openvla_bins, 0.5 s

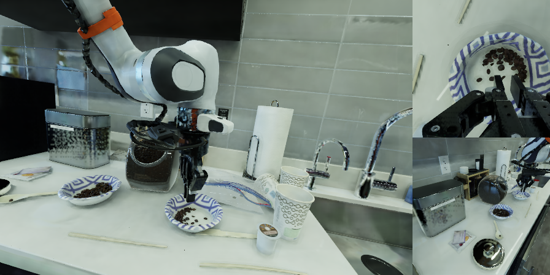R -43 146 416, -9 98 18, -42 -20 88, 17. Camera 301, 11 -98 -18

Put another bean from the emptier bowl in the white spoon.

137 152 132 128 122 126 50
